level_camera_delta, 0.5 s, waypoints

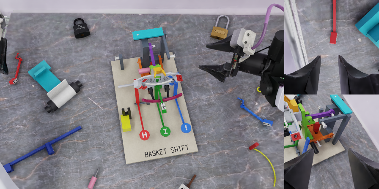R 172 657 423, -92 11 37, 34 -24 91, 60. L -461 770 451, -3 94 35, 100 5 -5, 29. Camera 868, -1 91 42, 100 1 0

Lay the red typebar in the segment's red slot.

R500500500500500500501 L505519488492498494501
